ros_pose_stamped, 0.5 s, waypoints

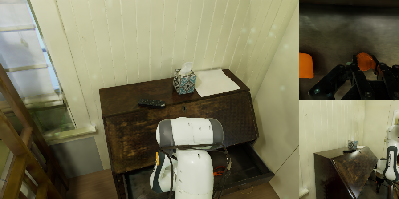R 342 -7 -94, 0 0 -100, -23 97 0, 31. Camera -173 157 1074, 75 -5 -66, -7 -100 1
pose: {position: {x: 0.3422, y: -0.0070, z: -0.0941}, orientation: {x: 0.117, y: -0.993, z: 0.002, w: 0.001}}
gripper: {position: 0.0313}

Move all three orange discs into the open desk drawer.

pose: {position: {x: 0.3414, y: -0.0069, z: -0.1148}, orientation: {x: 0.120, y: -0.993, z: 0.002, w: 0.002}}
gripper: {position: 0.0000}
